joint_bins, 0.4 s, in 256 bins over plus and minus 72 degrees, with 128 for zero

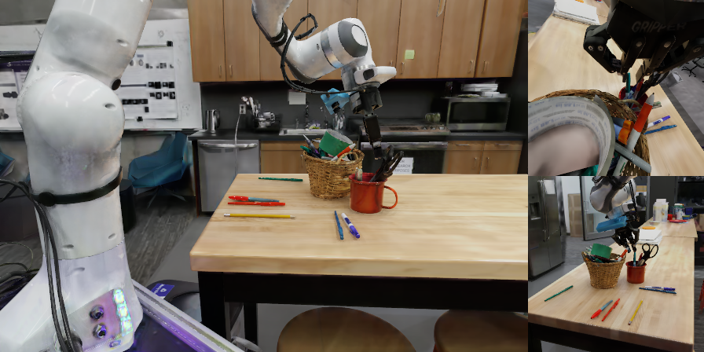R joints -14 24 0 -95 -24 114 67, 616 -231 137, -16 -36 -92, -91 -31 27, 28. Camera -200 -502 306, 76 59 -26, 61 -79 -2

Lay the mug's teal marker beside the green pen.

127 129 128 126 127 131 128 80
